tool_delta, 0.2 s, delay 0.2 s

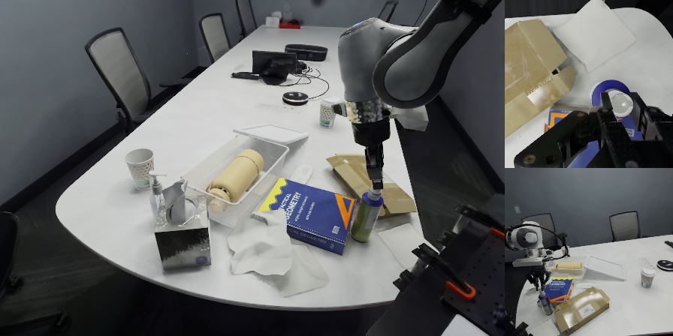R 304 415 547, 33 94 -11, -35 1 -94, 24. Camera 606, 1 57 82, 100 -2 0

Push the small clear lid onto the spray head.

R496501507499500500476
